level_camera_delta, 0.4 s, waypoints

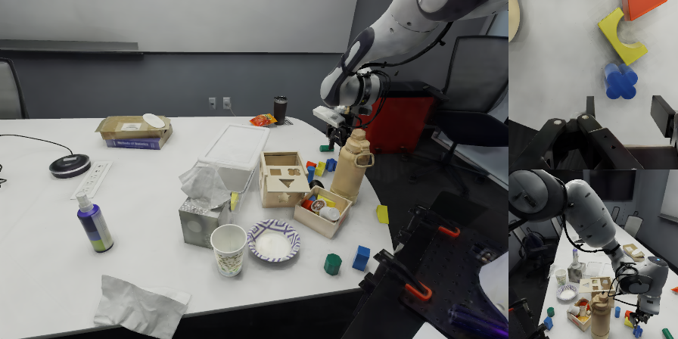R 342 519 891, 1 100 -2, -42 3 91, 58. Camera 609, 2 57 82, 100 -3 0

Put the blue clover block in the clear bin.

R492558503502504502499
